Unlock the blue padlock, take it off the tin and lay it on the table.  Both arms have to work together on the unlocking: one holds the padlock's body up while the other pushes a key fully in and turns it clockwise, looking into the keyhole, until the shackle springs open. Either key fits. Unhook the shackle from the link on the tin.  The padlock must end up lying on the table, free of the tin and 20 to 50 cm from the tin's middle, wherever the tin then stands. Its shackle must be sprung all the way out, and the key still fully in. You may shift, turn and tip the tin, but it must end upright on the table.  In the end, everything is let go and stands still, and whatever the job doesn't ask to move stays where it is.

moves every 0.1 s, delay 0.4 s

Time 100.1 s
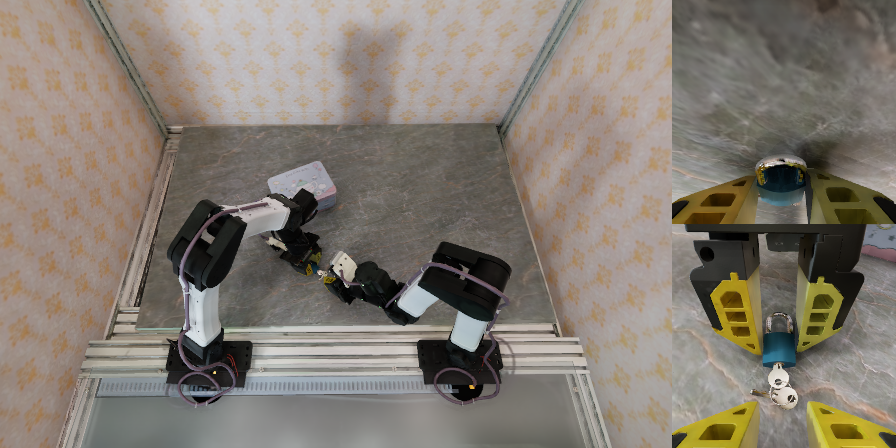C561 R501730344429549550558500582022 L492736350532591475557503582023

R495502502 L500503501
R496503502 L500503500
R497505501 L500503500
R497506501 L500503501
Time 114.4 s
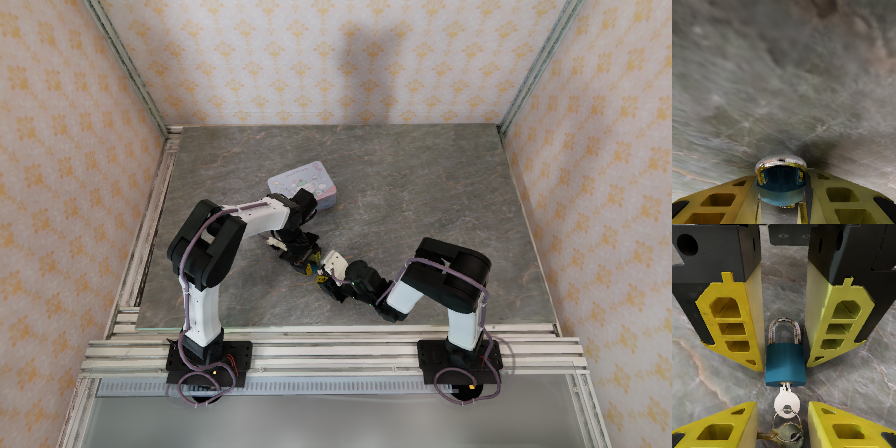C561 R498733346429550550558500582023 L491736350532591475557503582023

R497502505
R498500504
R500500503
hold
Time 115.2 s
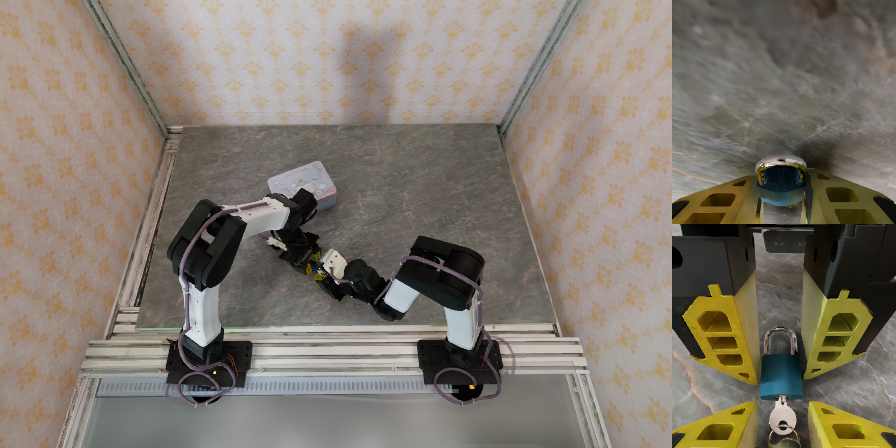C561 R497733347429548551559500581023 L491736350532591475557503582023

R497501496500499500488
R497501497500499500491
R498501497500499500494
R498501498500499500494
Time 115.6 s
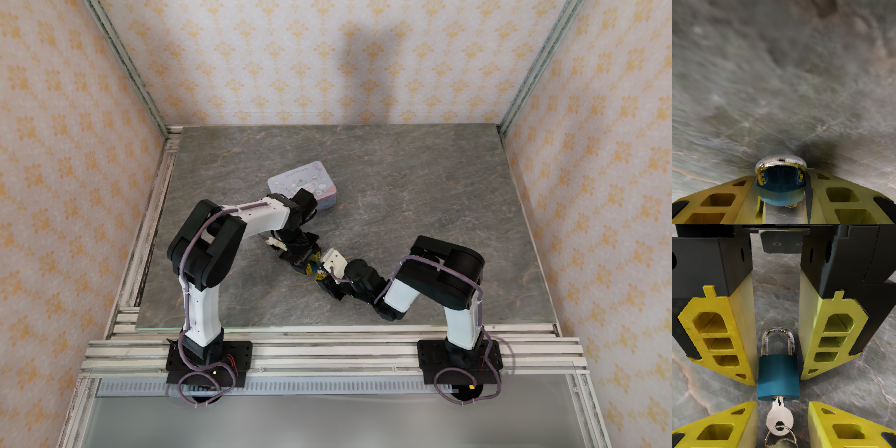C561 R497733347429548551559500581018 L491736350532591475557503582023

R497501499500499499495
R495500500500499499504
R494500501
R495500500
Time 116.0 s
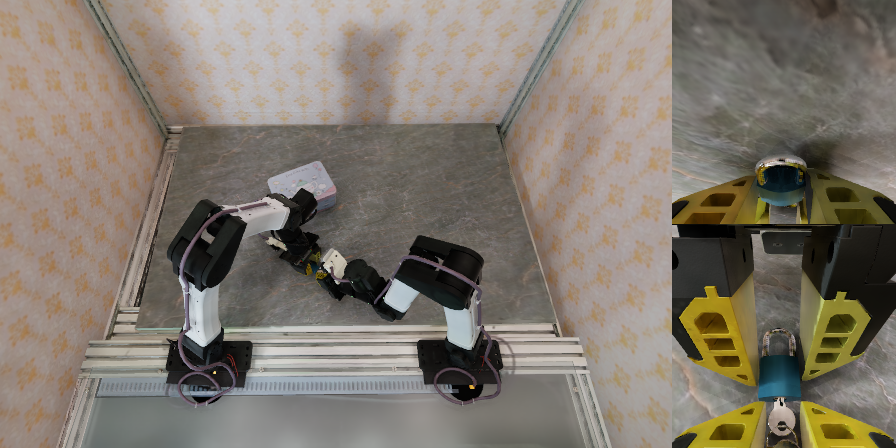C561 R496733347429548551559500581015 L491736350532591475557503582023

R495499500
R495499500
R495500500
R495500500
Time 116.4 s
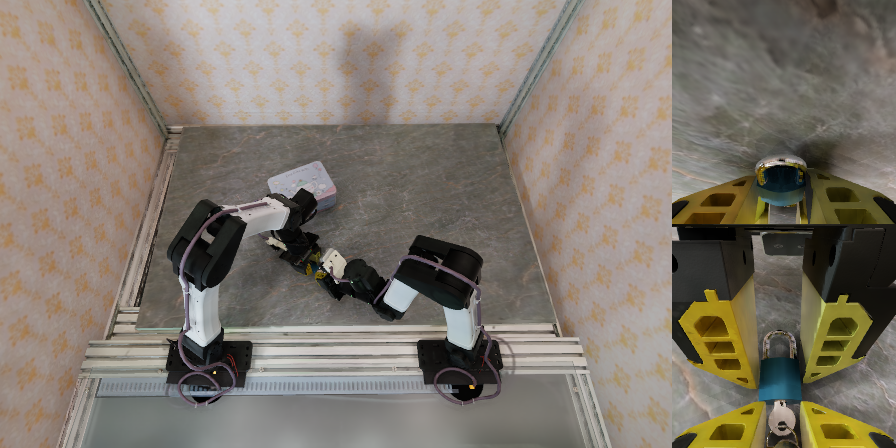C561 R496733348429548551558500581015 L491736350532591475557503582023

R495500500
R495499500
R495499500
R495499500500499499514
R495500500500499499513
R496501499499499499509
R502507496498500497500
R505509495498500496500
R504507496498500497500
R504505498
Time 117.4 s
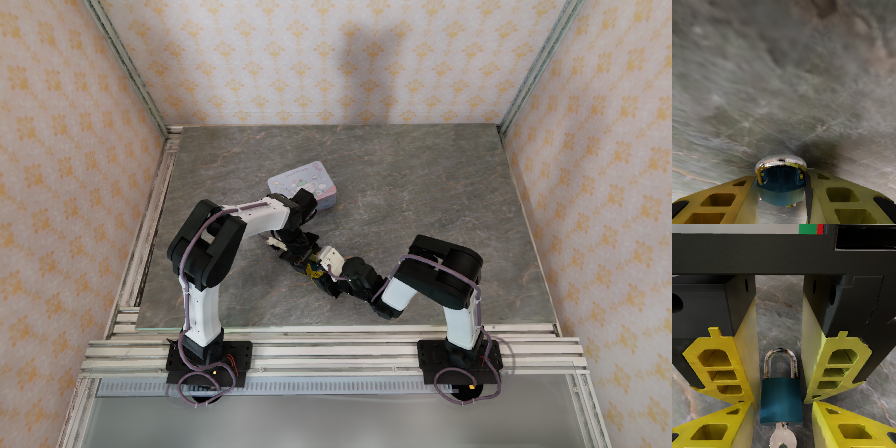C561 R494731349427545552558501581027 L491736350532591475557503582023

R505503500
R504499500
R504497500
R504492500
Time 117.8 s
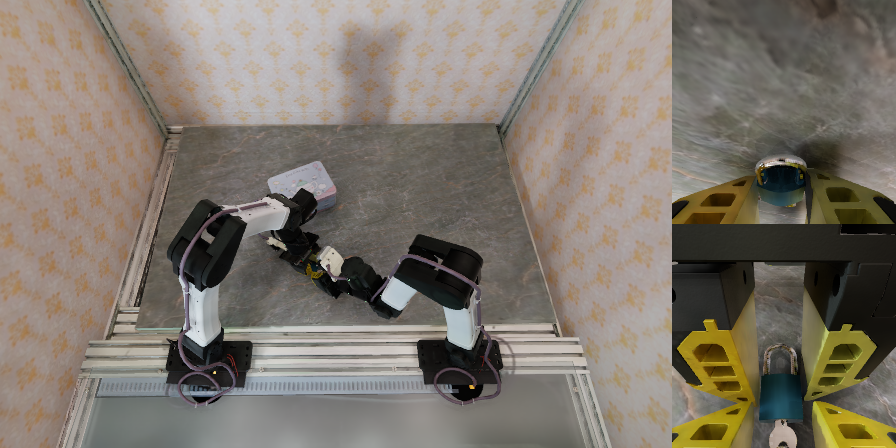C561 R495733349429548551558500581028 L491736350532591475557503582023

R503485500
R503477499
R503469499
R506466496
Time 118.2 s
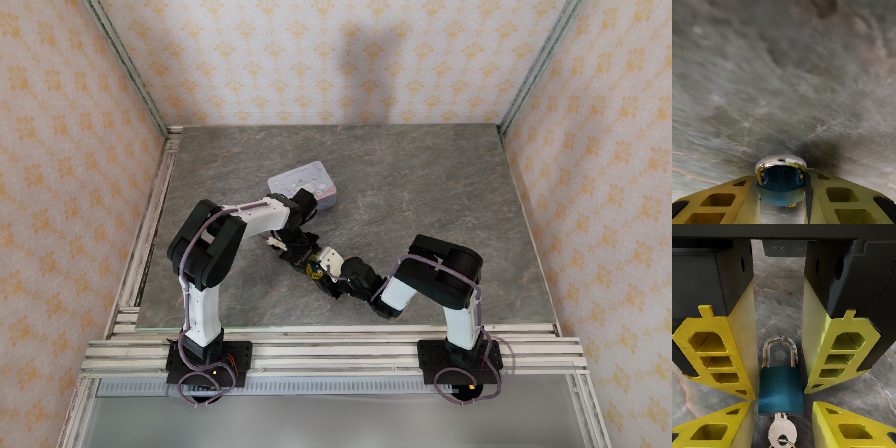C561 R495734348429549551558500581028 L491736350532591475557503582023

R510467492
R515471489
R521477486
R522486484
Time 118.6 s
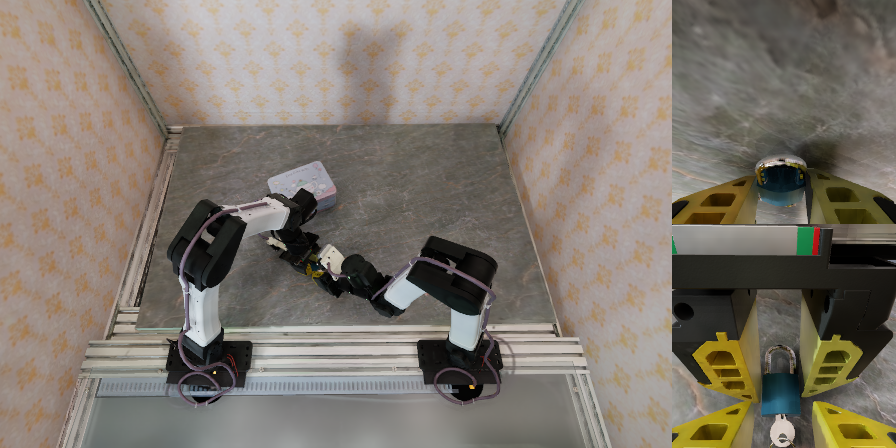C561 R495727348429549551558500581028 L491736350532591475557503582023

R521491485
R515497489
R511501493
R508503495
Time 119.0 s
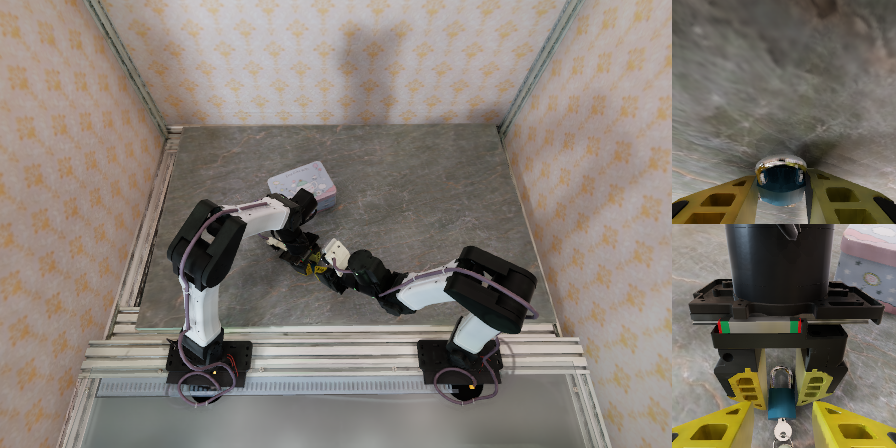C561 R499717346428546551558501581028 L491736350532591475557503582023

R507502496
R505499497
R505498497
R503497498
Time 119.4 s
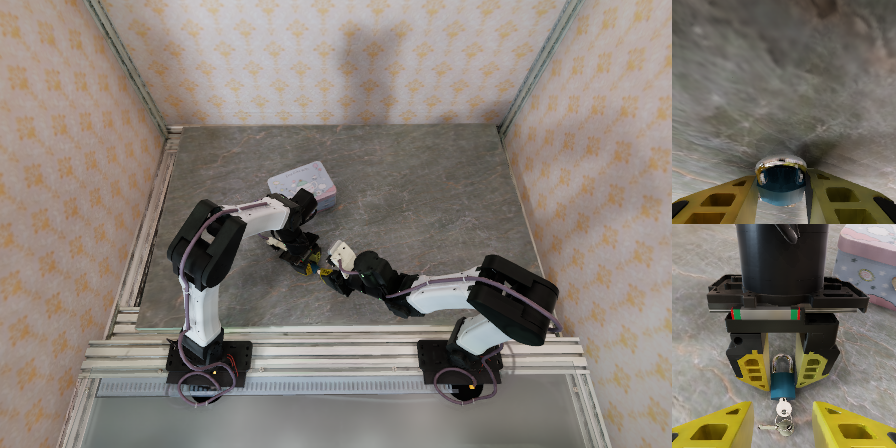C561 R501716344429549551558500582028 L491736350532591475557503582023

R502496499
R501497500
hold
hold
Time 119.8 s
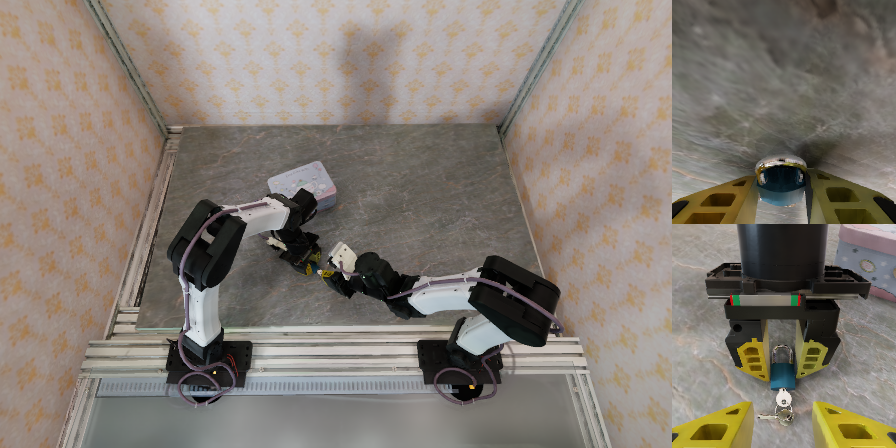C561 R502716343429549550558500582028 L491736350532591475557503582023

hold
hold
L500500500501500499516
L500500500500500499516
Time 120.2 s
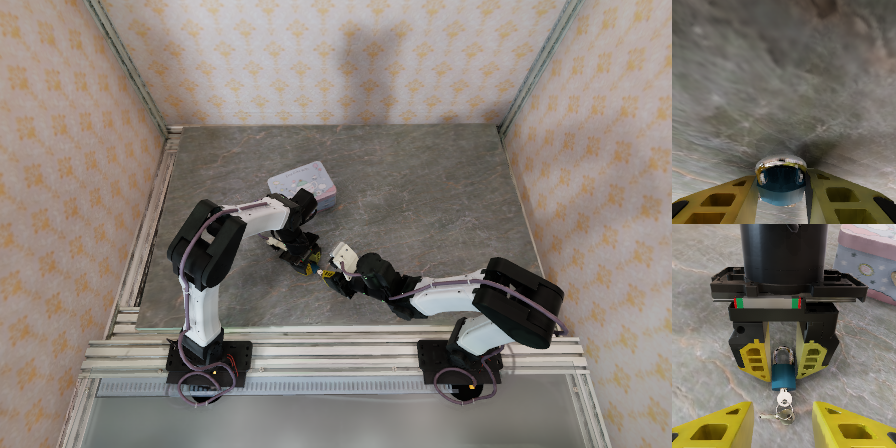C561 R502716343429548550558500582028 L491736350532591475557503582023

L500500500501500500514
hold
hold
hold
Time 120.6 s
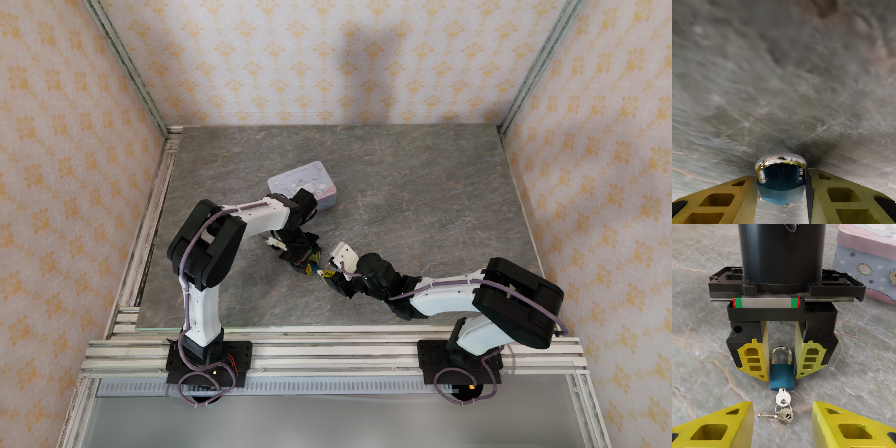C561 R503716343429548551558500581028 L492736350533591475557503582031

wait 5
L500497500
L500494500
L500482500501500500507
L500470501501500500507
L501455502
L501440503
L500437501
L498442497
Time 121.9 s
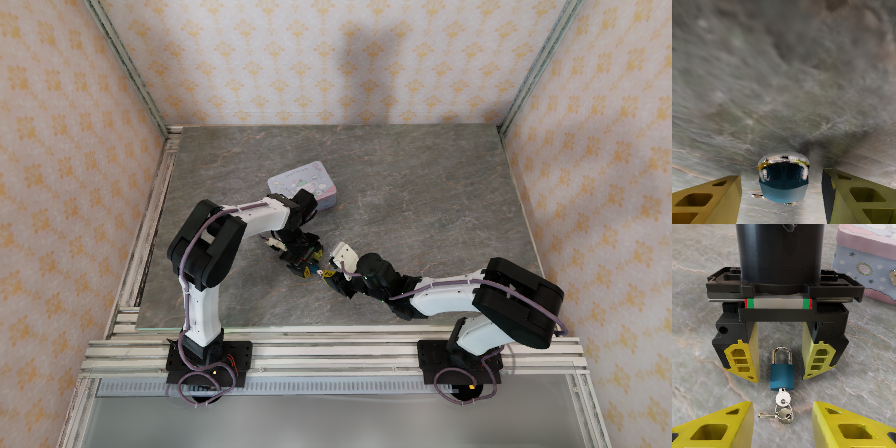C561 R503716343429548551558500581028 L491735349531591474557504582044

L495459494
L495472493
L495478493
L497479496
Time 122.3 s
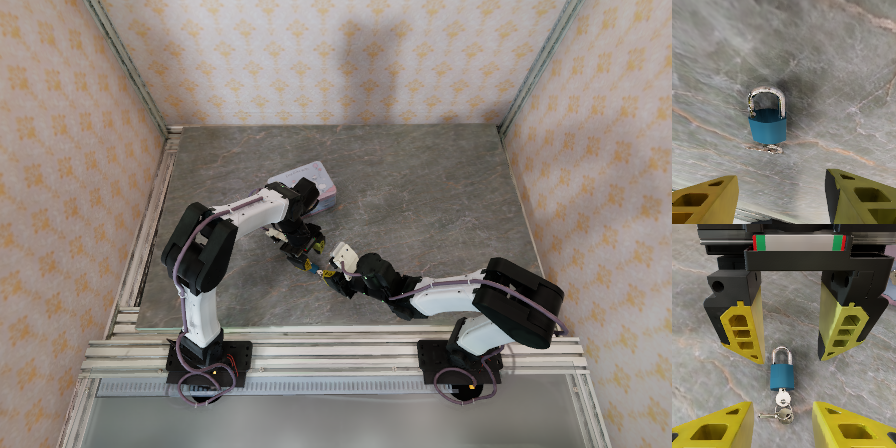C561 R503716343429548551558500581028 L493723352532592477557501582044

L498479498
L499479499
L500481500
L500486500
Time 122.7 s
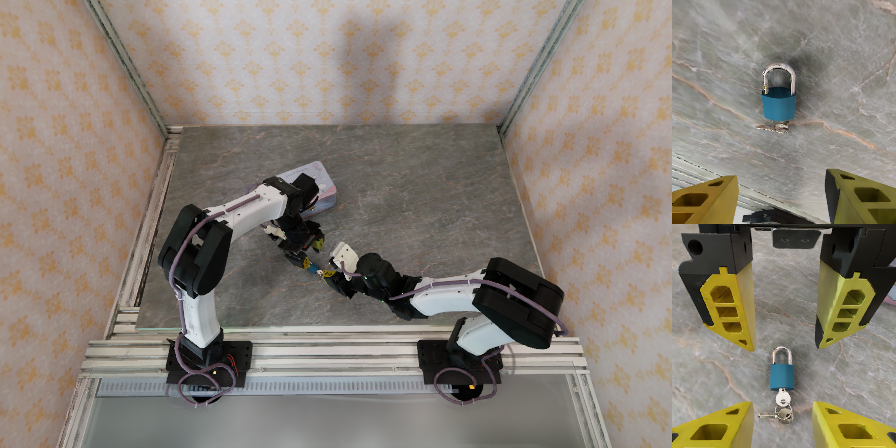C561 R503716343429548551558500581028 L492721350531592474557504582044

L499494499
hold
hold
hold
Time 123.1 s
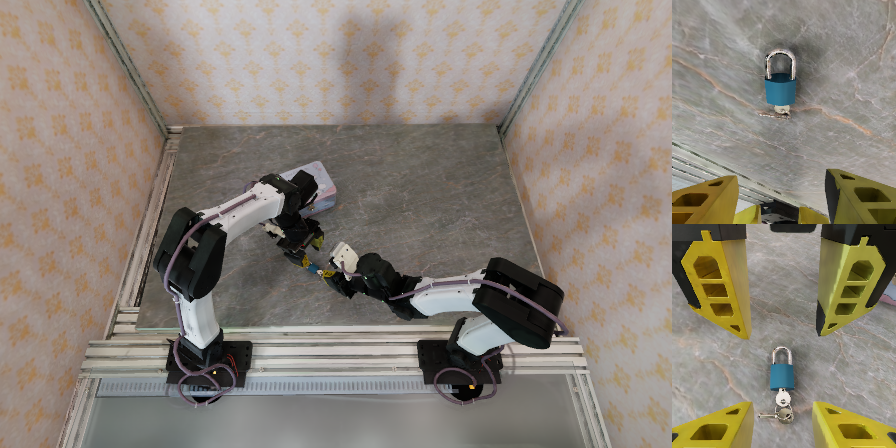C561 R503716343429548551558500581028 L492716350532592476557501582044

hold
hold
hold
hold
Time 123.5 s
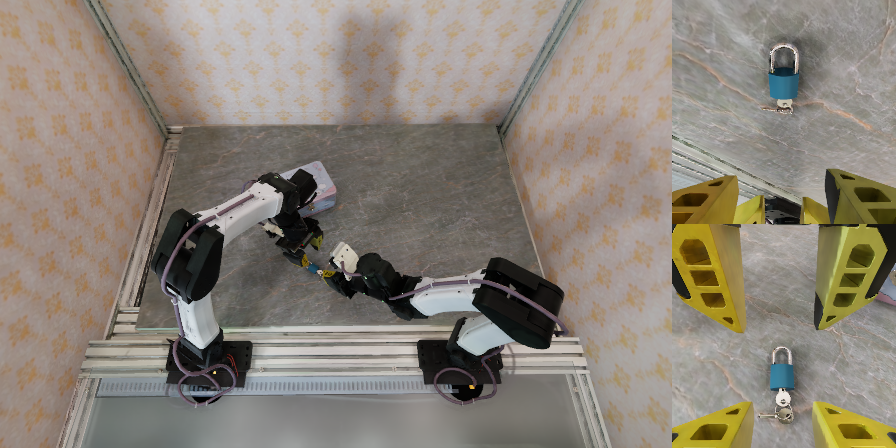C561 R503716343429548551558500581028 L492716350532592476557502582044

hold
hold
hold
hold
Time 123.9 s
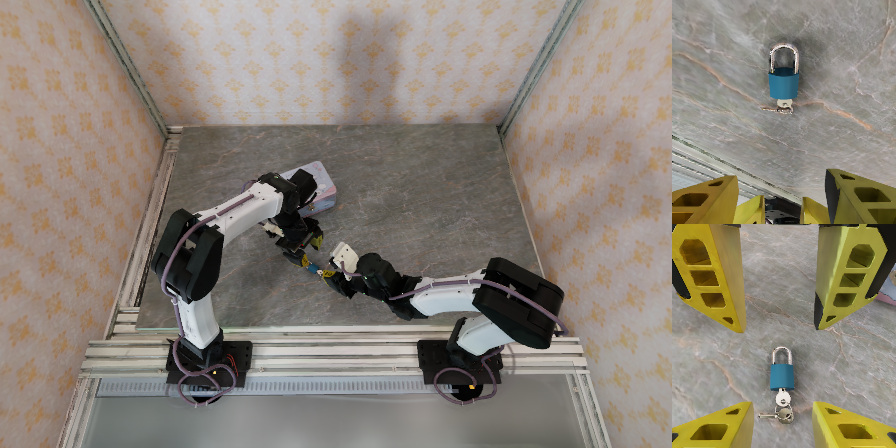C561 R503716343429548551558500581028 L492716350532592476557502582044

hold
hold
hold
hold
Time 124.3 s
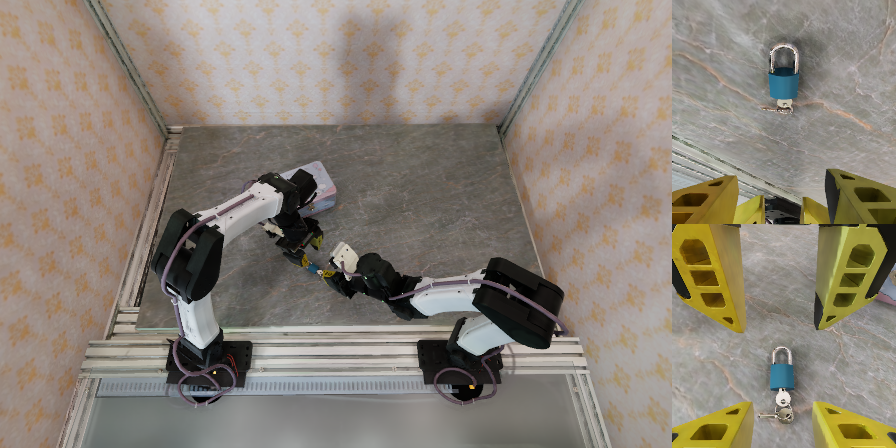C561 R503716343429548551558500581028 L492716350532592476557502582044

hold
hold
hold
hold
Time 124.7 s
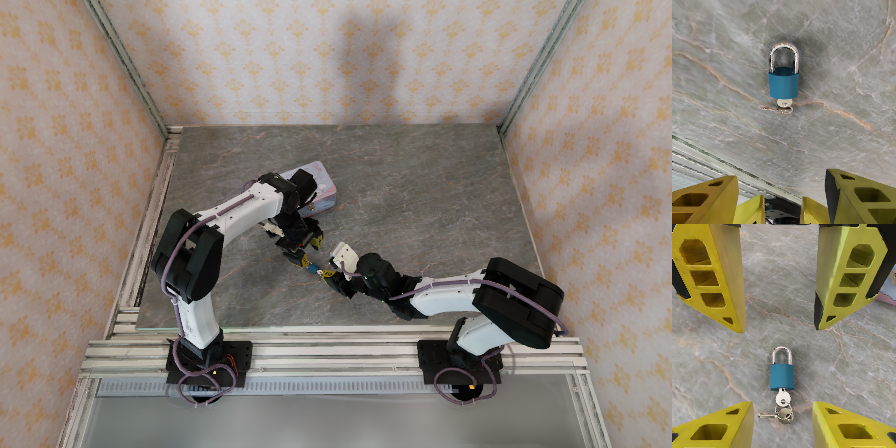C561 R503716343429548551558500581028 L492716350532592476557502582044

done
